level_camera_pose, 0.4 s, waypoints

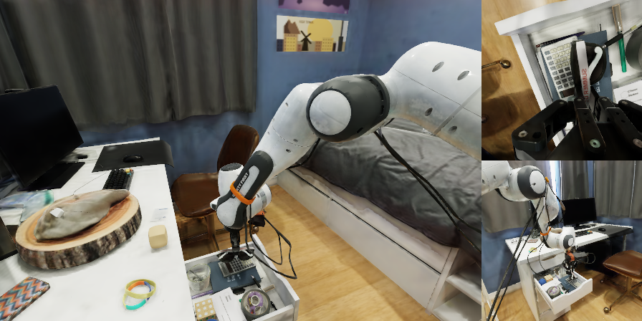R -33 649 670, 2 100 1, 8 0 -100, 14. Camera 524, -1 39 92, 100 2 0
R492662418502600501508500400014

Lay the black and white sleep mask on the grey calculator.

R490672420500600500511500401000
